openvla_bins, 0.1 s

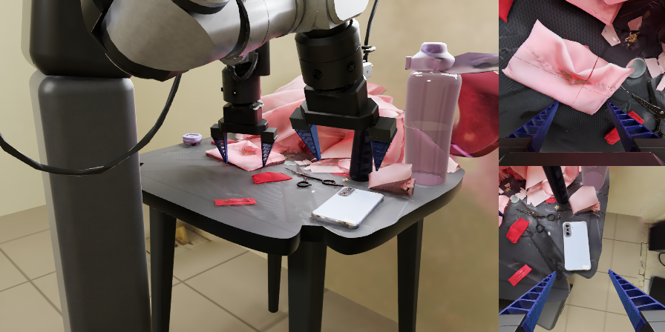R 164 -11 750, 28 71 64, 82 17 -54, 103. L -11 -13 1110, 6 90 44, 94 10 -31, 97. Camera 330, 0 -96 -29

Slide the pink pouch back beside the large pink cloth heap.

128 128 128 128 128 128 255 124 120 119 128 128 128 240
